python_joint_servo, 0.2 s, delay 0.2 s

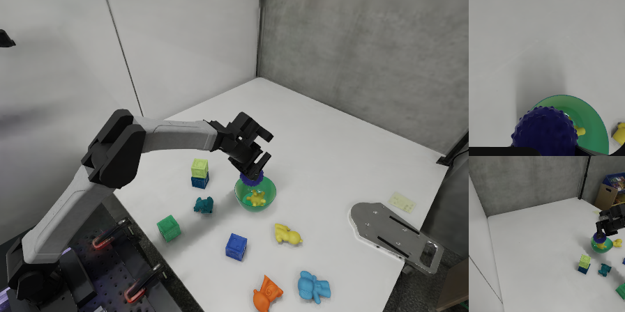R joints -7 144 117 -25 0 0, 593 -77 151, 62 -9 -78, -14 -99 1, 67. Camera 168 -418 741, 52 50 -69, 70 -71 1
arm.servo_j([-0.127, 2.507, 2.049, -0.434, 0.008, 0.006])
arm.gripper.move(0.067)

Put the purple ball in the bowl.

arm.servo_j([-0.126, 2.536, 2.026, -0.438, 0.007, 0.008])
arm.gripper.move(0.064)
